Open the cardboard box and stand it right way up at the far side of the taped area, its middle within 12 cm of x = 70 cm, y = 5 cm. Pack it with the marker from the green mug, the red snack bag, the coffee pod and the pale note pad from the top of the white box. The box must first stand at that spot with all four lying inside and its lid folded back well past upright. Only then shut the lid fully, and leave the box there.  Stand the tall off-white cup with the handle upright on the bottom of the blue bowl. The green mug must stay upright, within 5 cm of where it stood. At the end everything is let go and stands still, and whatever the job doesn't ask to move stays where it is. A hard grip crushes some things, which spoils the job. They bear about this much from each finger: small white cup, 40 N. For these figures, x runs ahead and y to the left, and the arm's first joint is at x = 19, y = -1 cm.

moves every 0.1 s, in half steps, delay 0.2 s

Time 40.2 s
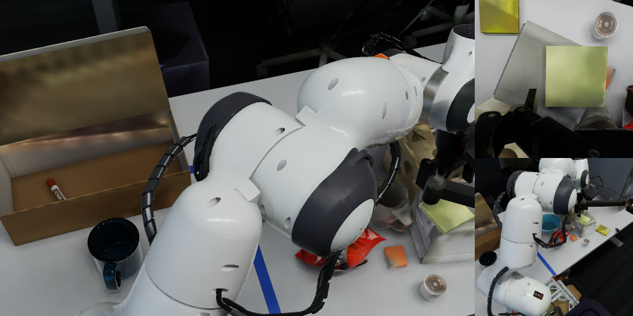C552 R603738414511597481414500450090e514633348

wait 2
R503514497
R506530493
R510542492500502500500
R514550491
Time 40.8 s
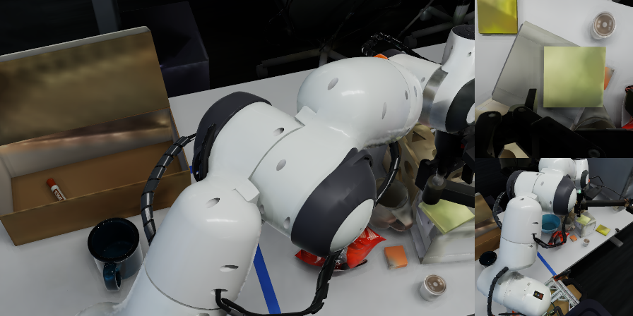C552 R602738414511597480414499450090e514632348

R520554492
R522556495
R521550497
R519544498
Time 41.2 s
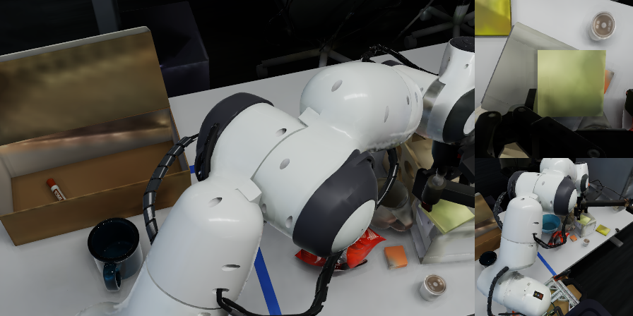C552 R602744412510597480413499450090e515633348

R518536500
R518528502
R518522502
R518518502
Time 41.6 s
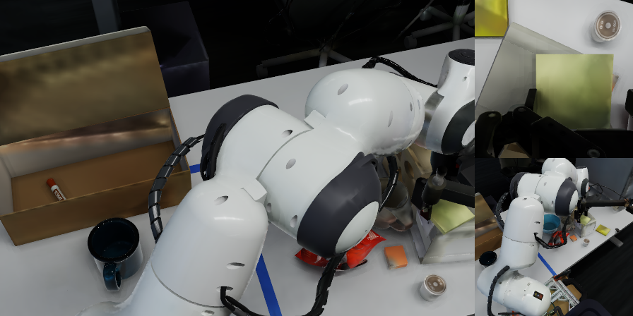C552 R603749411510597480413499450090e516635349

R516518502
R516518502
R516518502
R514518501
R512514503500502500460
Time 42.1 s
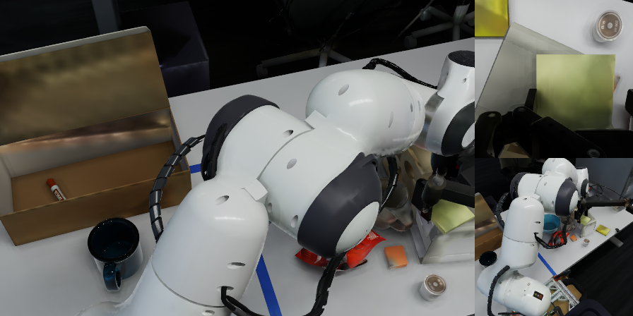C552 R603749411510597480413499450090e516635349

R509506504500502500460
R505500505500500500460
R498508500500500502460
R496508499500500502460
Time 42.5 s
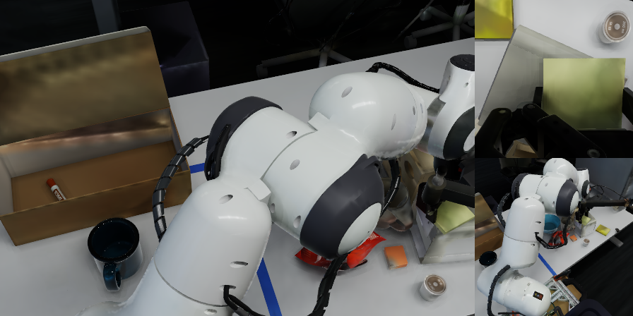C552 R605751411512598481413501451077e517636350

R496508499500500502460
R496508499500500502460
R496508499
R496508499
